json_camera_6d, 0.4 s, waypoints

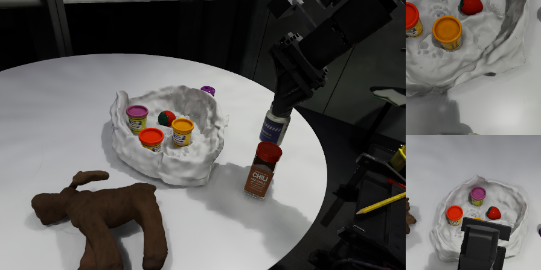R 148 -53 440, -58 45 68, 51 -45 74, 37. Camera 348, 13 -81 -57
{"arm": {"position": [0.148, -0.053, 0.440], "rotation": [-0.636, -0.771, -0.031, 0.507, -0.447, 0.737], "gripper": 0.037}}

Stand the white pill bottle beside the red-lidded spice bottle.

{"arm": {"position": [0.165, -0.012, 0.461], "rotation": [-0.632, -0.773, -0.044, 0.497, -0.448, 0.743], "gripper": 0.020}}
